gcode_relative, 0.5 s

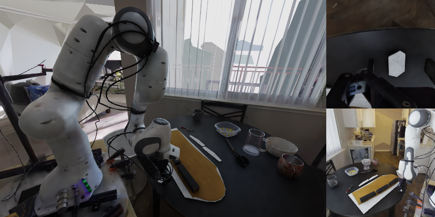R 325 -94 16, -1 0 -100, 0 100 0, 77. Camera 57 -507 627, 52 76 -39, 83 -56 0

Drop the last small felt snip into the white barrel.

G91 G1 X0.0 Y0.5 Z-0.3 A0.0 B0.0 C0.0 S77.5
